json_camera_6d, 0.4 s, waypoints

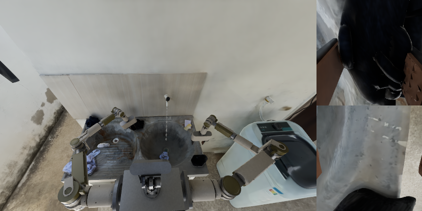R 351 337 1140, -1 67 74, 100 -2 3, 84. L -266 225 1326, 15 51 85, 83 -52 17, 41. Camera 1163, 1 -68 -74
{"right": {"position": [0.351, 0.337, 1.140], "rotation": [-0.031, -0.739, 0.673, 0.999, -0.016, 0.029], "gripper": 0.084}, "left": {"position": [-0.266, 0.225, 1.326], "rotation": [-0.531, -0.681, 0.505, 0.834, -0.525, 0.171], "gripper": 0.041}}

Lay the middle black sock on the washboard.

{"right": {"position": [0.351, 0.337, 1.140], "rotation": [-0.031, -0.739, 0.673, 0.999, -0.015, 0.029], "gripper": 0.084}, "left": {"position": [-0.269, 0.201, 1.287], "rotation": [-0.530, -0.679, 0.508, 0.834, -0.525, 0.168], "gripper": 0.000}}
